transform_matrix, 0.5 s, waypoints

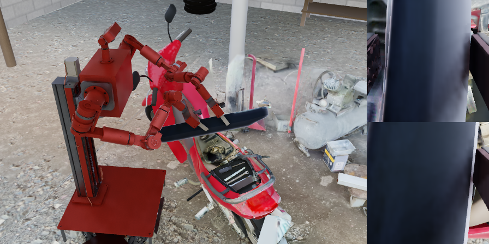R 488 51 815, 62 26 -74, 33 -94 -6, 49. L 601 81 835, 55 11 -83, 34 -93 10, 47. Camera 548 -1556 1937, -9 82 -56, 99 11 0
right matrix: 0.713 0.326 0.621 0.488 0.202 -0.943 0.264 0.051 0.672 -0.063 -0.738 0.815; gripper: 0.049
left matrix: 0.758 0.344 0.554 0.601 0.341 -0.933 0.112 0.081 0.555 0.104 -0.825 0.835; gripper: 0.047

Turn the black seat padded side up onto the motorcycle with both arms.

right matrix: 0.647 0.425 0.633 0.504 0.316 -0.905 0.284 0.045 0.694 0.017 -0.720 0.834; gripper: 0.009
left matrix: 0.689 0.422 0.589 0.610 0.441 -0.889 0.121 0.088 0.575 0.177 -0.799 0.859; gripper: 0.004
